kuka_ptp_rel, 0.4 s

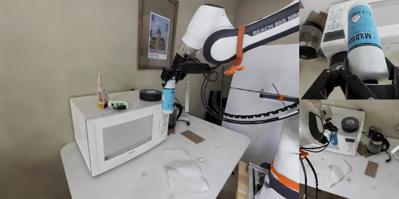R joints 1 -34 3 -145 -21 141 37, 493 -10 443, 50 -21 -84, 38 92 -1, 61. Camera 193 550 544, 57 -77 -28, -79 -61 4

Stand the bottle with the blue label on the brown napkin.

PTP_REL {A1 -3.75, A2 0.05, A3 -1.49, A4 -3.49, A5 -2.32, A6 3.48, A7 1.37}
GRIP(21.3)
